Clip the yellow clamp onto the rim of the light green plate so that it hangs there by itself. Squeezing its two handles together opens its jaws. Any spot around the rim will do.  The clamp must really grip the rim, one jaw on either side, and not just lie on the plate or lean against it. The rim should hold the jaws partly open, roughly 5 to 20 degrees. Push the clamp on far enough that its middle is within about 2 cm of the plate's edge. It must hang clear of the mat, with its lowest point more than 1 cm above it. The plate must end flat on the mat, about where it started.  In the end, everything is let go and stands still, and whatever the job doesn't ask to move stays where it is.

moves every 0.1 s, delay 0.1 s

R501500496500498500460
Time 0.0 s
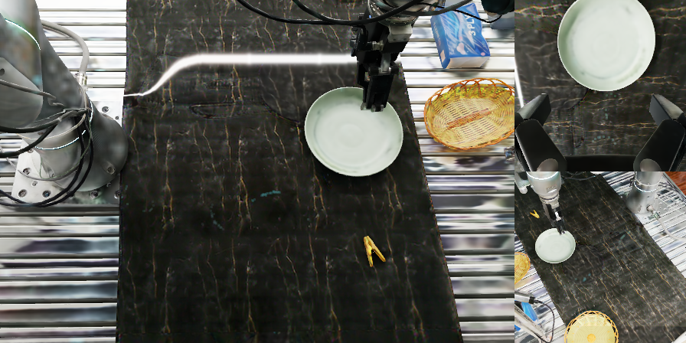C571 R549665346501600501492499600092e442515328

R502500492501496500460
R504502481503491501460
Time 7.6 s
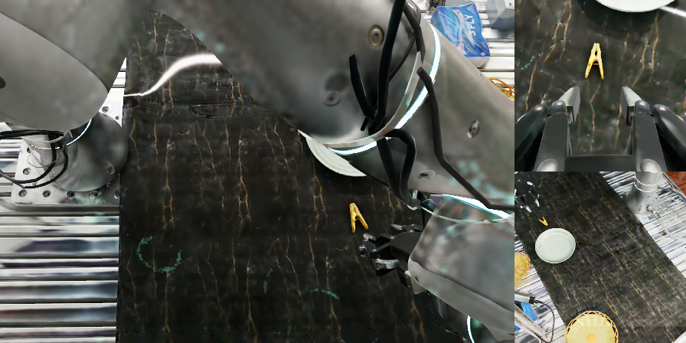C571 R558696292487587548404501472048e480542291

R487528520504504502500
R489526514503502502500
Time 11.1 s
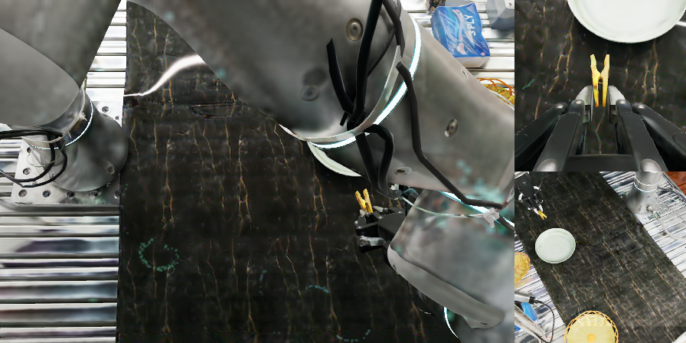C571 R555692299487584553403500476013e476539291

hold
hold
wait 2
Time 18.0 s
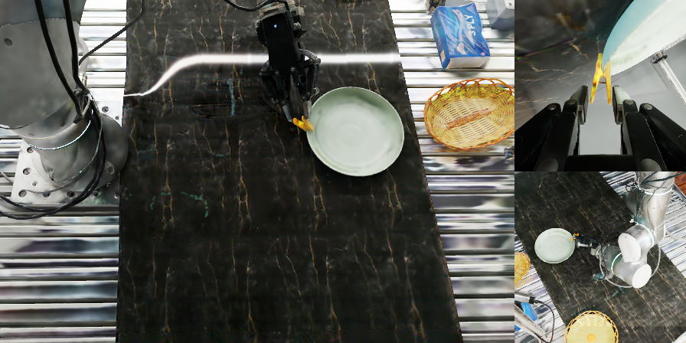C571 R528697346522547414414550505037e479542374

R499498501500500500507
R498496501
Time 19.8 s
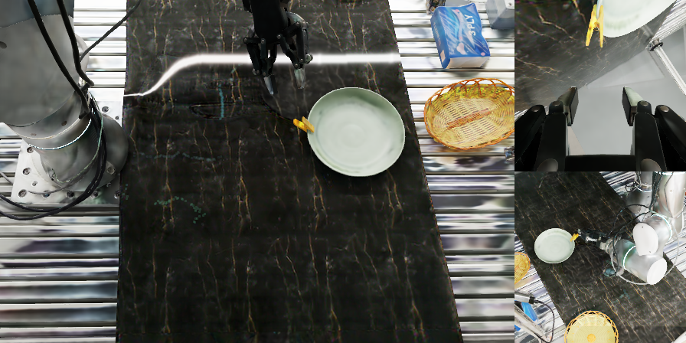C571 R520681352522547414414550506044e469532369

hold
hold
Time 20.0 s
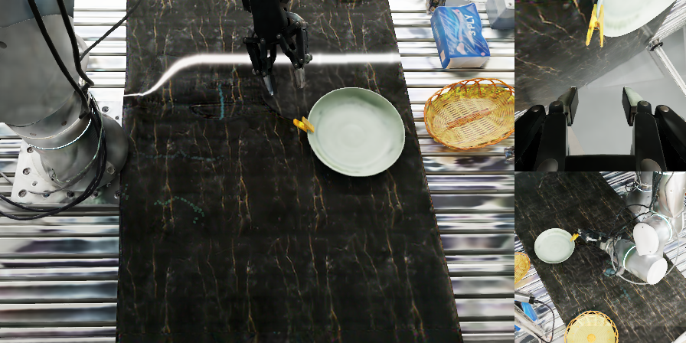C571 R520681352522547414414550506044e469532369

hold
hold
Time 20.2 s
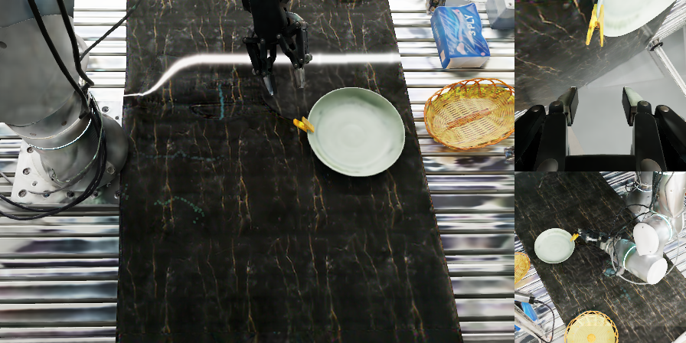C571 R520681352522547414414550506044e469532369

hold
hold
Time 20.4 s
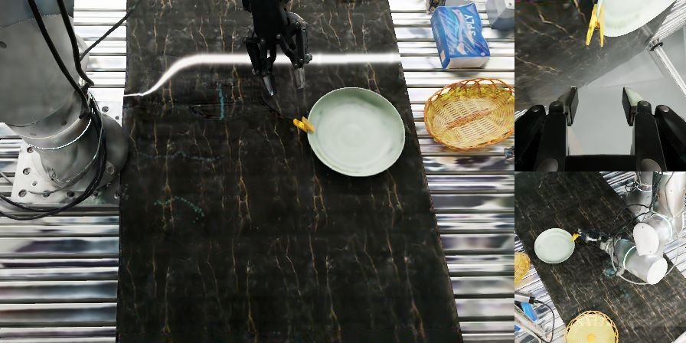C571 R520681352522547414414550506044e469532369

done
